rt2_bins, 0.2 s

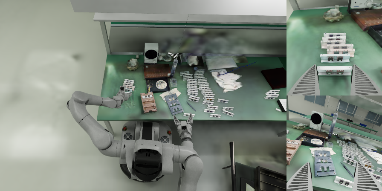R 365 -262 179, 93 -1 -37, 11 -95 30, 119. L 615 228 33, 68 -5 -73, -8 -100 0, 95. Camera -188 24 1378, 51 2 -86, 8 -100 2

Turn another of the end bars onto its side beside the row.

0 128 128 128 128 128 128 2 109 121 137 131 150 129 61
